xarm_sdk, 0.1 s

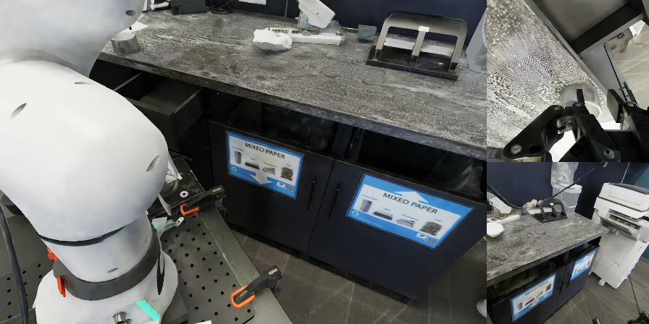R 185 698 126, 2 39 -92, -100 5 0, 32. Camera 55 -263 436, 35 62 -70, 87 -49 0
arm.set_servo_cartesian([185.4, 697.5, 126.2, -179.8, 23.2, -92.8])
arm.set_gripper_position(314)

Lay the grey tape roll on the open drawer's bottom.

arm.set_servo_cartesian([188.1, 772.4, 153.9, -179.7, 33.6, -102.5])
arm.set_gripper_position(310)
